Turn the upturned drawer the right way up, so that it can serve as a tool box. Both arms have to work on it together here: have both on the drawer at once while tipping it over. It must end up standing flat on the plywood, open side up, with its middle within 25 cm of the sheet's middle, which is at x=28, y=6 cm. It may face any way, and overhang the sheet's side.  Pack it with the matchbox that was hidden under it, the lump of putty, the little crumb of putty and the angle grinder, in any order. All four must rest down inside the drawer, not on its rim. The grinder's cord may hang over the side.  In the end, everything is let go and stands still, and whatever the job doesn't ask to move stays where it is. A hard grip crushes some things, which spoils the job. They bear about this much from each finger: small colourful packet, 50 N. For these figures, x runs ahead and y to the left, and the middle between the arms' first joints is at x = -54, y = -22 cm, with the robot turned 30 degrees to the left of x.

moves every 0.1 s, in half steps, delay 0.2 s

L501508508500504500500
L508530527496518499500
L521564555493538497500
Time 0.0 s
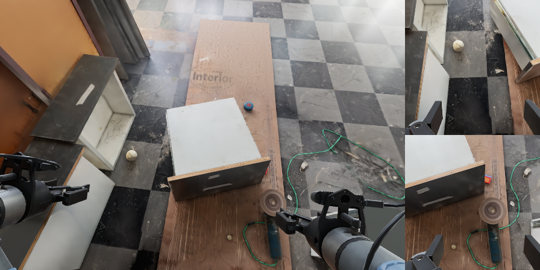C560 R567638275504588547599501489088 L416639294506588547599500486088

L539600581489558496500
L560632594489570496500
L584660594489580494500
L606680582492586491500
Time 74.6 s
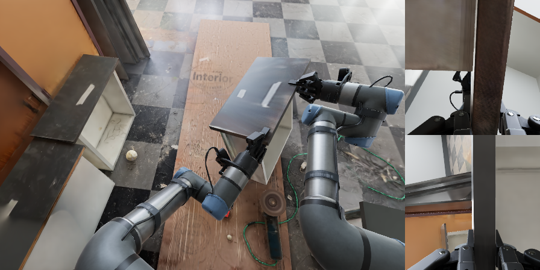C560 R593650397430539560534592479022 L562648342561493579463409520027

R501486496 L504506497
R501486494 L504506497
R503486493502498500490 L506506497
R503488493 L506506497
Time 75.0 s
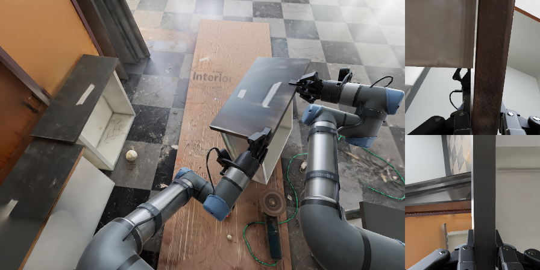C560 R593650397430539560534592479022 L562648341561493579463409520027

R501488496 L506506497
R500490498 L504508499
R499490496 L506508497
R501490496 L508508497500498502500
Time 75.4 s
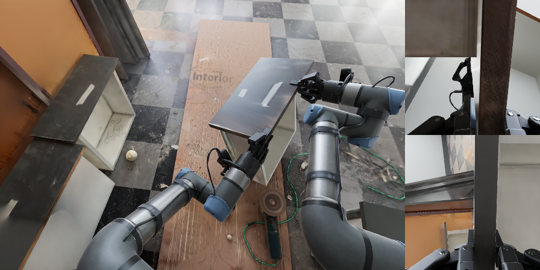C560 R594649396430539559534592480022 L563647341560492579463409519027

R501490496 L508508497
R500490498 L506508499
R498490498 L504510499
R498490498 L504510499
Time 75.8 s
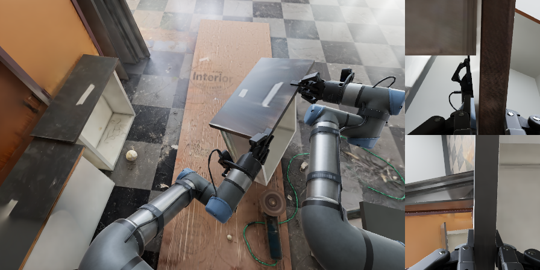C560 R594649396430539559534592480022 L563647341560492580463409518027

R498490498 L504510499
R498490498 L504510499
R498490498 L504510499
R498490498 L502510500
R498490498 L502510500
R498490498 L500504500498502500509
R498492498 L498498500498502500509
R498492498 L495500505498504500509
R498492498 L489500508
R498494498 L487506510500506502500
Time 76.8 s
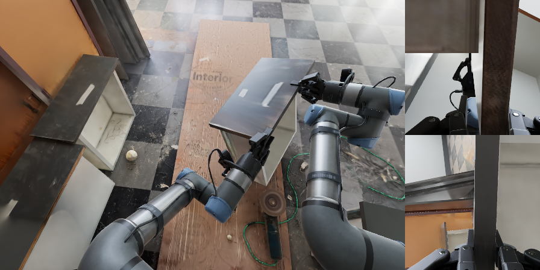C560 R594649396429539559534592480022 L564647341561492579463409519036

R498496498 L489508508
R498496498 L491508508500506502500
R498496500 L491506506
L493506505500504500500
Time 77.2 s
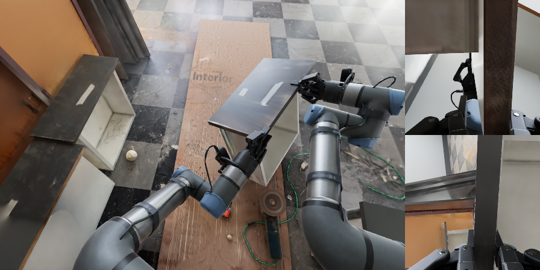C560 R594649396429539559534592480022 L562647342563493577465409520036

L493506505
L495506505500504500500
R500498500 L493508505
L495510505
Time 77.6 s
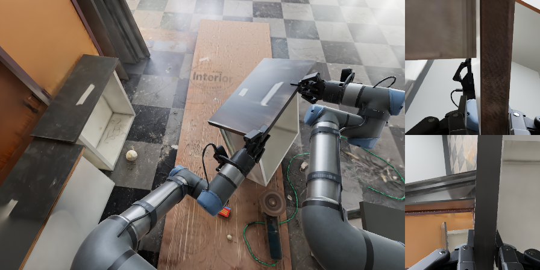C560 R594649396429539559534592480022 L561648343565492576465409520036

L495508505500502502500
L497508505
L495508505
L497508505500502500500
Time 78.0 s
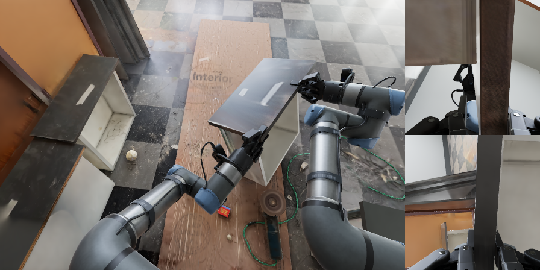C560 R594649396429539559534592480022 L560648344566492575466408521036

L495508505
L497508505500504500500
L495506505
L495508505
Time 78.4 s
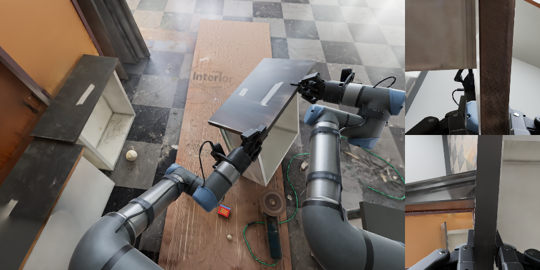C560 R594649396429539559534592480022 L559649344567492574466408521036

L495508505498502500500
L496508503
L496508503
L498506502
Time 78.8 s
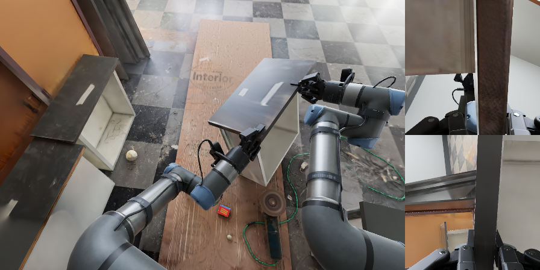C560 R594649396429539559534592480022 L558649345568492573466408521036

L498504502
L500504500
L500504500
L500504500
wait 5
L498500502500502500500
R500500500 L496500503
L495500505500504500500
L494500503
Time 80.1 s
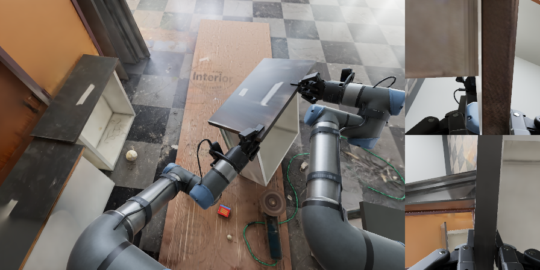C560 R594649396429539559534592480022 L558650345569492572467408522036

R500500502 L494498503500504500500
L496498503
L496498503500504500500
L496496503
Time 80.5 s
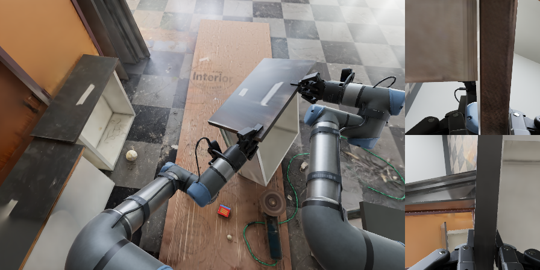C560 R594649396429539559534592480022 L557650346570493571467408523036

R500502502 L494496503500504498500
L494496503
L494496503502504498500
R501502504 L496498503
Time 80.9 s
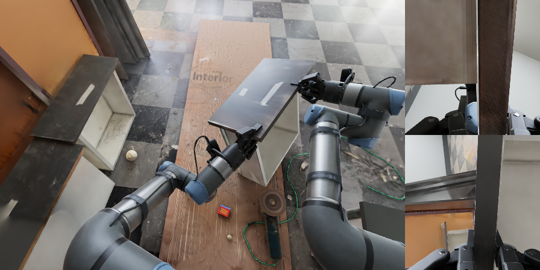C560 R594649396429539559534592480022 L556650346572492569467409524036

R501502504 L498498502
hold
hold
hold
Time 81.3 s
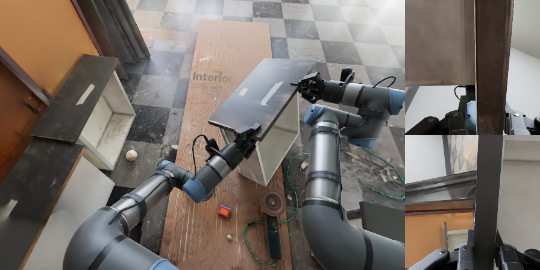C560 R594649396429539559534592480022 L556650347572492569467409524036

hold
L500498502
R500504502 L501498504
R501504504 L501498504
R501504504
R500504502
hold
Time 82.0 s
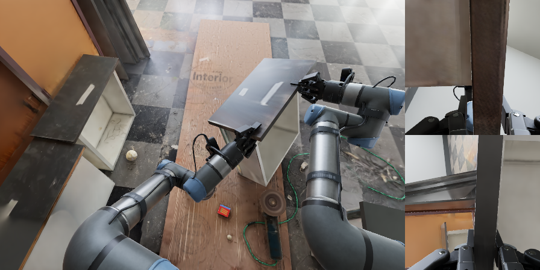C560 R594649396429539559534592481022 L556649347572491568467409524036

hold
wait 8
R498502500 L500500500498502500464
L500500500498502500464
L500500500500502500465
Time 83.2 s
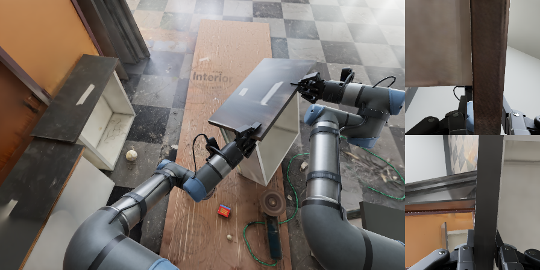C560 R594649396429538560534592481023 L556649347572492568467409524036

L502500498500500500479
L502498498500500500479
R500500502 L502498500500500500479
L502498502
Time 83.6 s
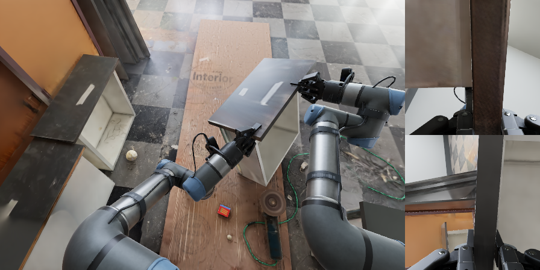C560 R594649396429538560534592481023 L556649347573492568467409524022

R503500504 L504496501
R503500504 L504494501
R503500504 L503494504
R503500504 L503494504
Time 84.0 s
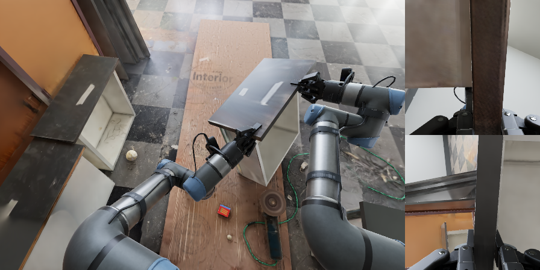C560 R594649397429538559534592481023 L556649348573492568467409524022

R503500504 L503494504
L503494504
L500494502
L500496502
